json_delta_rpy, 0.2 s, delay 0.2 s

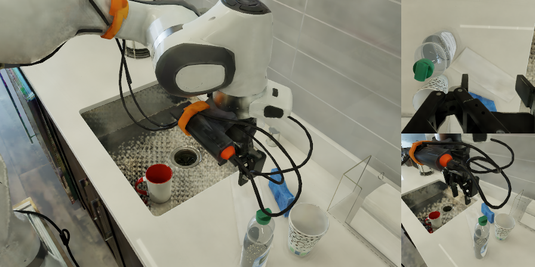R 422 -249 260, 0 -2 -100, 6 100 -2, 62. Camera 79 -567 798, 46 57 -68, 78 -63 0

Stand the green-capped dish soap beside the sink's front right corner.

{"arm": {"position": {"x": -1.6, "y": -18.0, "z": 1.5}}}
